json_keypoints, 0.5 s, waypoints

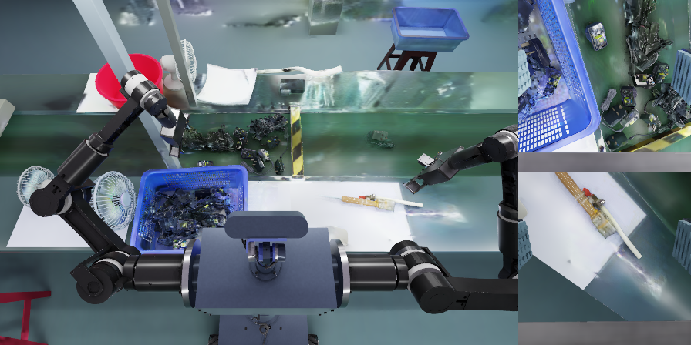R 307 -490 433, 32 -3 -95, 63 -74 24, 84. L 481 289 396, 35 6 -93, 92 -21 33, 84. Camera -140 7 1266, 49 1 -87, 0 -100 -1
{"right": {"points": [268.4, -486.6, 546.2, 273.8, -451.4, 420.3, 339.8, -528.5, 444.8]}, "left": {"points": [439.0, 281.5, 507.6, 529.3, 278.2, 413.0, 433.3, 299.7, 378.2]}}

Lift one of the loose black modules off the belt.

{"left": {"points": [454.8, 196.5, 467.7, 545.5, 196.2, 373.3, 447.8, 203.3, 337.2]}}
